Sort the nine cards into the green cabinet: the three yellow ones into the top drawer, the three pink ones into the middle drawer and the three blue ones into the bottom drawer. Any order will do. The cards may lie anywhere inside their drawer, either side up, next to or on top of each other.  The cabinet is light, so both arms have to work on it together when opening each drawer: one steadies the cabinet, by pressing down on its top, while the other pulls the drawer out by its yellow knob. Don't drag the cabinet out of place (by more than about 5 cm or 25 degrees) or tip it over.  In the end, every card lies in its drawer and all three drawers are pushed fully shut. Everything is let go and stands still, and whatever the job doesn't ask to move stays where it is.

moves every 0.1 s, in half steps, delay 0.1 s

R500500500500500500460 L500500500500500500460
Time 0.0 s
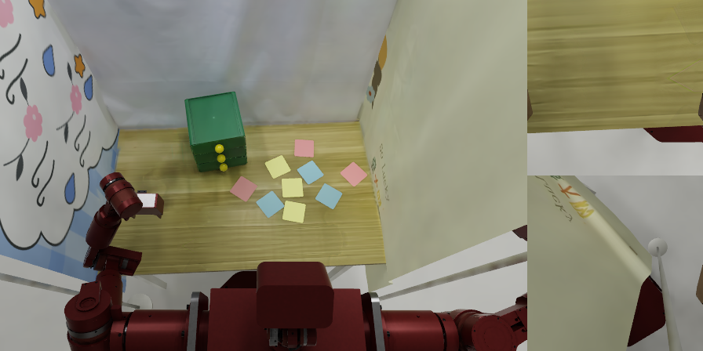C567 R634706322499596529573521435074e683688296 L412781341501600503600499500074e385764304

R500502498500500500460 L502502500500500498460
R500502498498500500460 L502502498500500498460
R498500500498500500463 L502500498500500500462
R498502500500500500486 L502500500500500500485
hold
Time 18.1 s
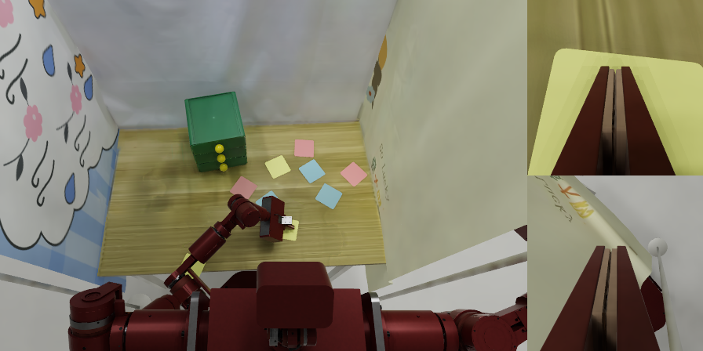C567 R634706322499596529573521435000e683688297 L530823343563577495494499400000e442777289

hold
hold
hold
L489502493498502500500e496504496
L462500473494504500500e486514479
L426500450488506497500e473526458
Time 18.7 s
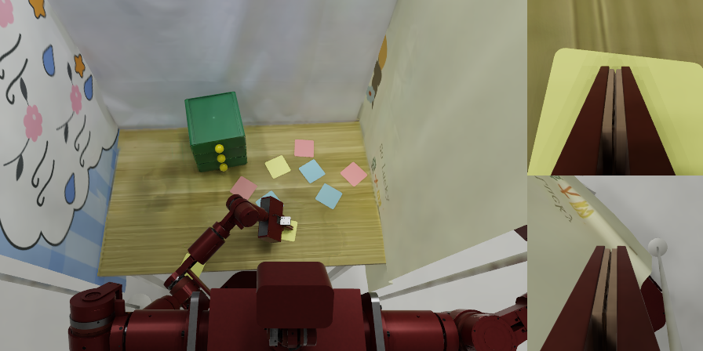C567 R634706322499596529573521435000e683688297 L526823341563577493492497400000e440779285

L395502433486508497500e465534441
L374502424486508499500e460534430
L362502419486508499500e460530426
L368502419490508499500e464524429
L391502431492506501500e469516439
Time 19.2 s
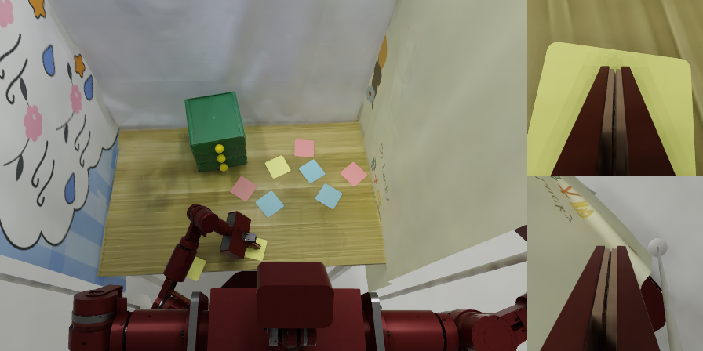C567 R634706322499596529573521435000e683688297 L493823321564574479484487402000e432786271

L431502454494502502500e481508462
L473502482e493504483
L494502496
L498500500
hold
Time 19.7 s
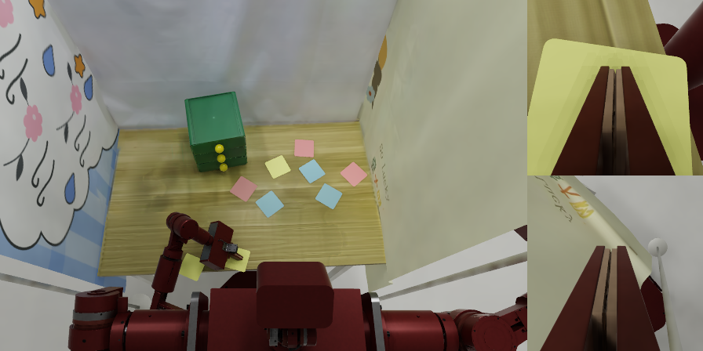C567 R634706322499596529573521435000e683688297 L484823315563574477482484403000e427788264

hold
L489502493
L479502486
L477502484
L477502484e457504488
L477502484e451504490
L477502486
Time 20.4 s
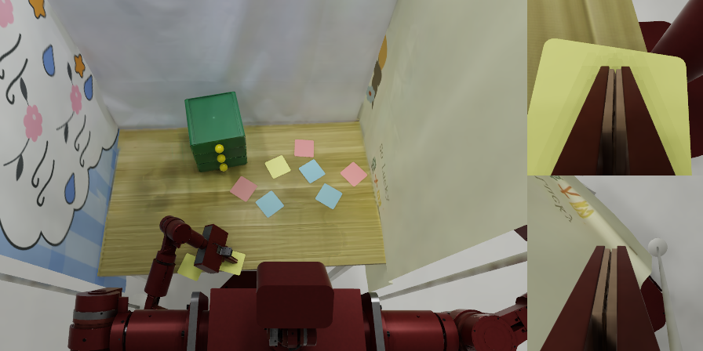C567 R634706322499596529573521435000e683688297 L479823312563574477483484403000e422788261

L481502488
L483502489
L485500489
L491502493e476500496
L496502498e480500500
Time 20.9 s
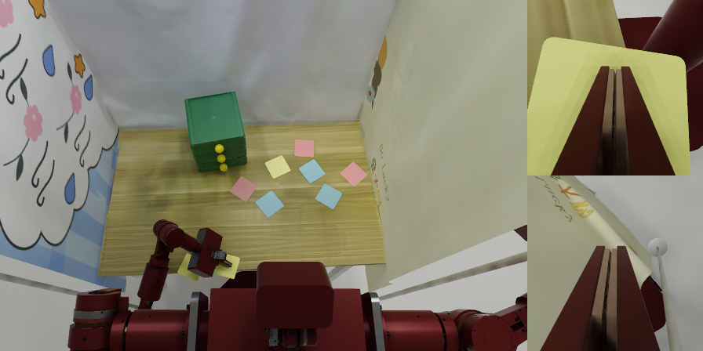C567 R634706322499596529573521435000e683688297 L475823309563574477483484403000e418789259

hold
L498472500
L498442500
L500462500
L500492500
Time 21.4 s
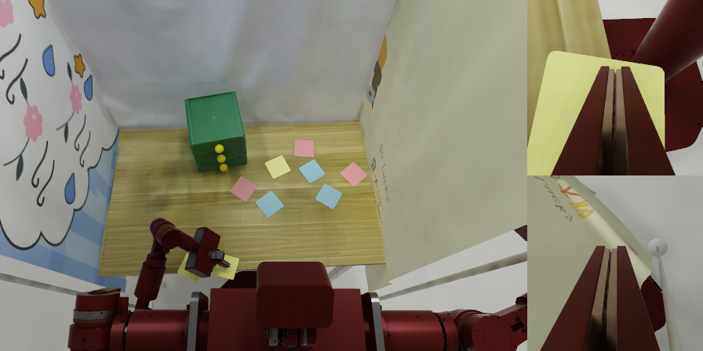C567 R634706322499596529573521435000e683688297 L474816309563574476483483403000e416788261

L500500500
hold
L509498517500496502500e501498516
L529492561500488506500e502494552
L550486604499480510500e505484591
L554480623501476510500e505476607
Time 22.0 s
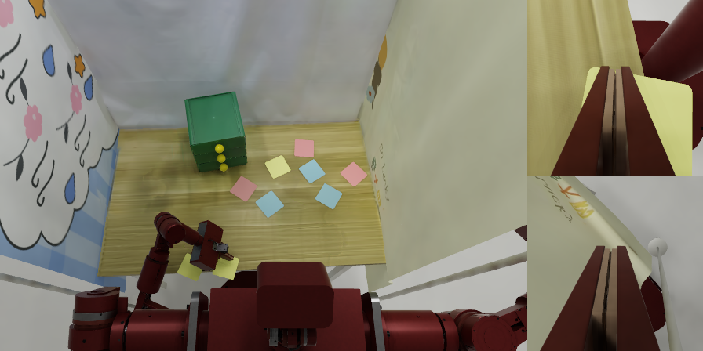C567 R634706322499596529573521435000e683688297 L480815320561577481493481402000e417787270

L547476614503476510500e504472595
L530482577502484506500e503478564
L512492531e500490526
L502498506
hold
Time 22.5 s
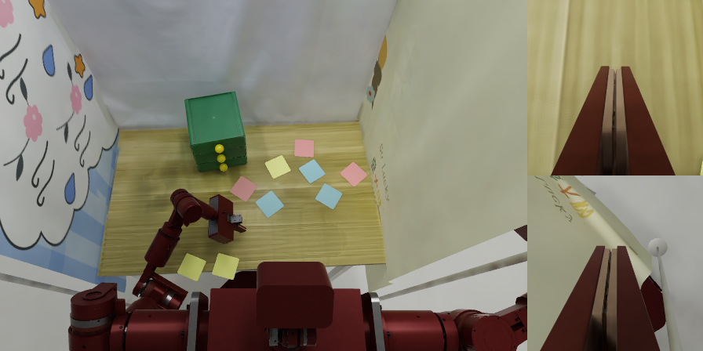C567 R634706322499596529573521435000e683688297 L487811338560580489506483402000e418782286

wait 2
L502500500e500500502
L507500507500498502500e502498506
L513502513500494504500e503494512
L520502520502490506500e503492516
L528504524502488506500e502490520
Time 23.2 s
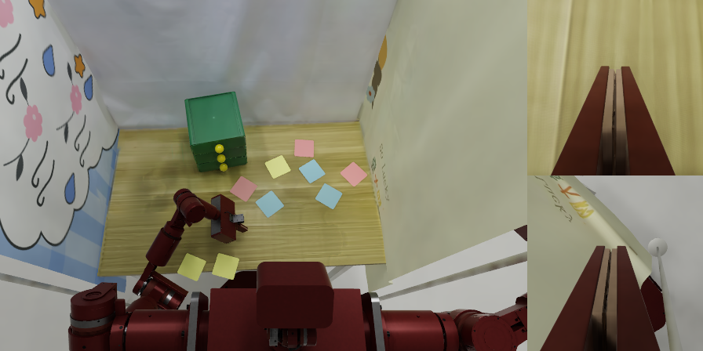C567 R634706322499596529573521435000e683688297 L490812339557581491511482402000e418781288

L534504529502488506500e504486526
L537504533503486508500e506484531
L541506539505482508500e507482535
L543506542505480508500e507478537
L545508544505480508500e509476539
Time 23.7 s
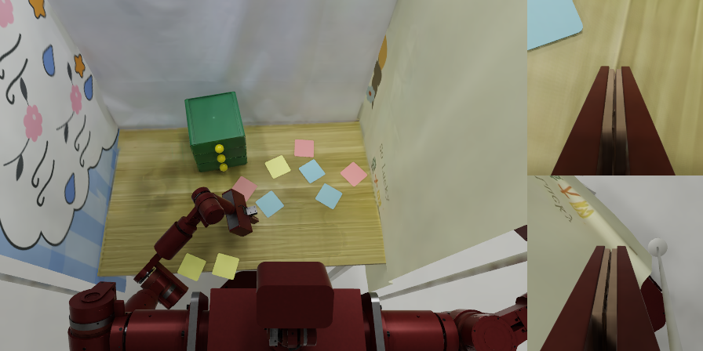C567 R634706322499596529573521435000e683688297 L500814349552586502528486405000e420777296

L546508548509478507500e511472541
L546508550511476507500e509470541
L544510552512476505500e513468543
L544508554514478503500e513466541
L542508556516478501500e515464541
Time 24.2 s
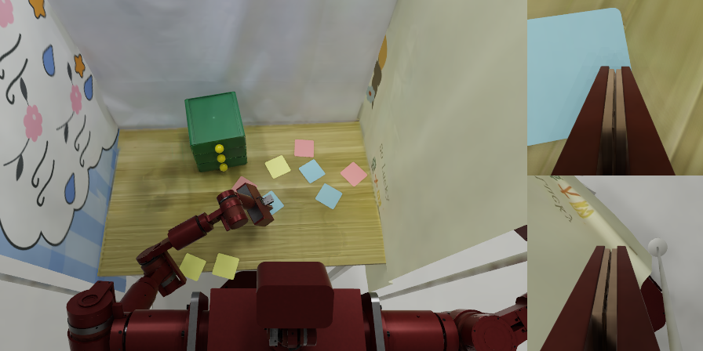C567 R634706322499596529573521435000e683688297 L512817362544587522550496414000e423769307

L539508557516478499500e515462539
L535508557516480497500e515460539
L531504557518484495500e515460537
L528504556518486495500e515460535
L524504556517486493500e517460534
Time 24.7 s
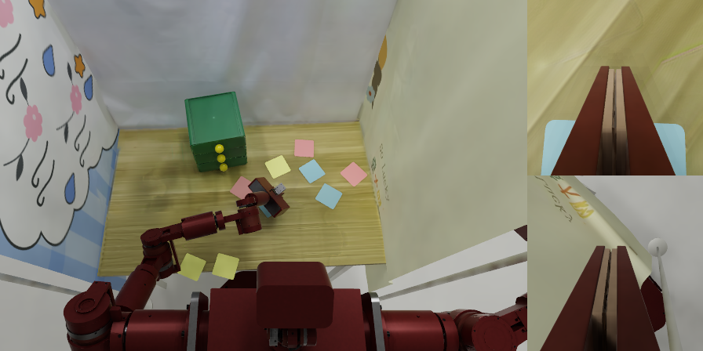C567 R634706322499596529573521435000e683688297 L522820378541580543566507425000e427759317

L520504554517490493500e516460529
L514504553515492493500e514460527
L510502551513494491500e514462525
L504502548513496493500e512462523
L498502548510498495500e512464521
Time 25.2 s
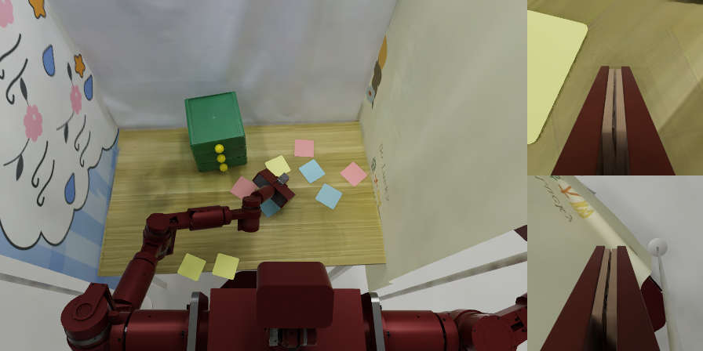C567 R634706322499596529573521435000e683688297 L525821392542571557573510433000e431748324

L494500546508500495500e510466519
L491500541506500495500e511468517
L487502539e511470515
L485502537504500498500e511472513
L483500535e509476511
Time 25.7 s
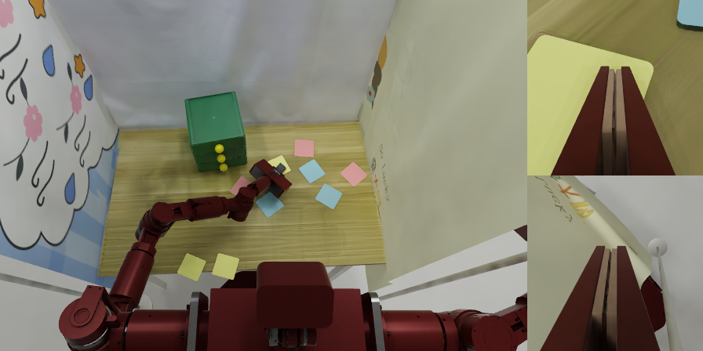C567 R634706322499596529573521435000e683688297 L523822403545566561575509434000e433740328

L481500531e507478511
L482500527e505480508
L484498523e503484506
L486500519e504488504
L489500513e502492504
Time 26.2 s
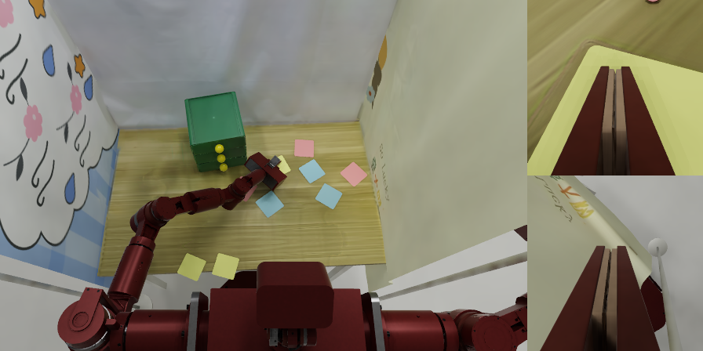C567 R634706322499596529573521435000e683688297 L518822409545565561575510434000e435736330

L493498507e500494502
Le500498500
hold
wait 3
L502506502498498498500e506504497
L503516506496496496500e513522487
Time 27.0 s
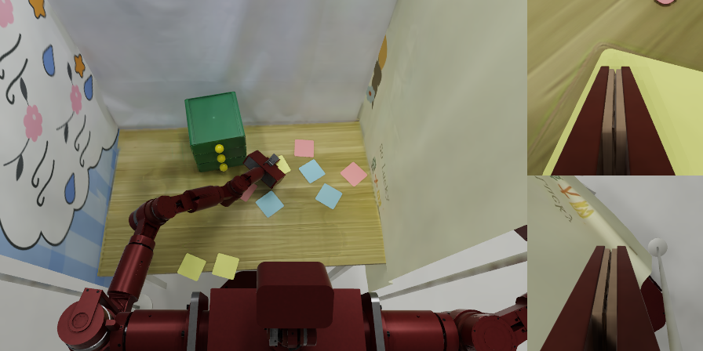C567 R634706322499596529573521435000e683688297 L517821411545565561575510435000e436735331

L504516504496496496500e511528485
L502510498e505514492
hold
hold
hold
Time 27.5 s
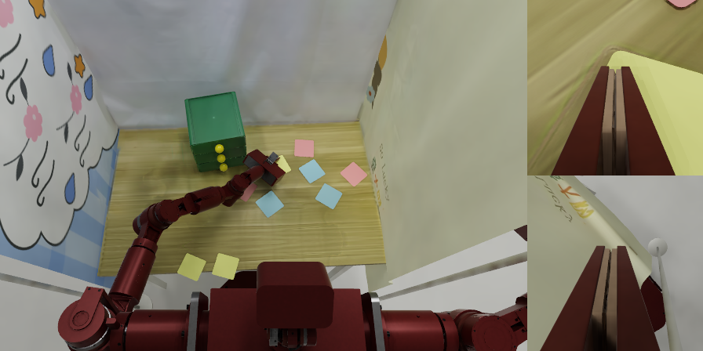C567 R634706322499596529573521435000e683688297 L518823412545565561576508436000e437738329

hold
L506502495500504500500e502500500
L522502478500514502500e498498502
L540502451500528502500e492496503
L554502424496540502500e486494505
L558502400498554506500e483492507
L556502376496562504500e479492506
